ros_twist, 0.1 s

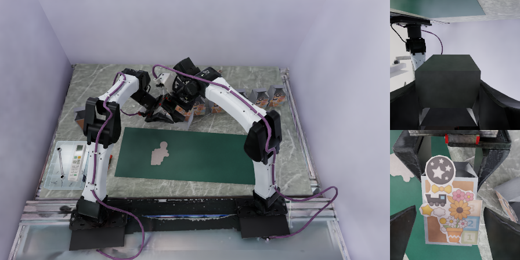R 355 -2 178, 20 48 -86, 90 -43 -3, 87. L 365 21 129, -35 -73 -58, 90 -43 1, 63. Camera -160 24 952, 48 -9 -87, -8 -100 6

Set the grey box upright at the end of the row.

right_twist: {linear: {x: -0.004, y: 0.003, z: 0.004}, angular: {x: 0.00, y: 0.00, z: 0.00}}
right_gripper: {position: 0.087}
left_twist: {linear: {x: 0.000, y: 0.000, z: 0.000}, angular: {x: 0.00, y: 0.00, z: 0.00}}
left_gripper: {position: 0.052}
